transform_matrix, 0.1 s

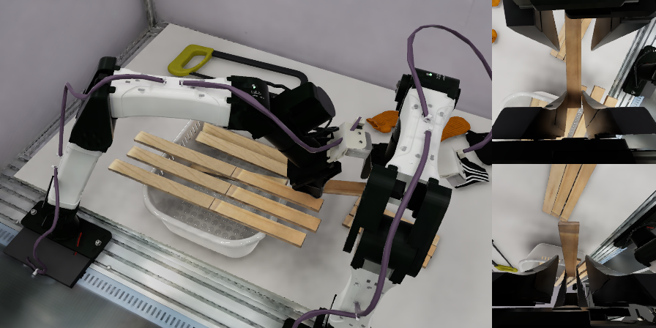R 275 -262 185, 0 -1 -100, -93 -37 0, 53. L 243 -169 177, 26 -60 -76, -93 -37 -2, 28. Camera -300 -279 904, 56 28 -78, 44 -90 0
right matrix: 0.372 -0.928 0.004 0.275 -0.928 -0.372 -0.006 -0.262 0.007 -0.001 -1.000 0.185; gripper: 0.053
left matrix: 0.270 -0.929 0.255 0.243 -0.706 -0.371 -0.604 -0.169 0.655 -0.017 -0.755 0.177; gripper: 0.028

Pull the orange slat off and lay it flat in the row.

right matrix: 0.372 -0.928 0.008 0.277 -0.928 -0.372 -0.006 -0.262 0.009 -0.006 -1.000 0.183; gripper: 0.052
left matrix: 0.269 -0.929 0.255 0.243 -0.705 -0.370 -0.606 -0.169 0.657 -0.017 -0.754 0.177; gripper: 0.015
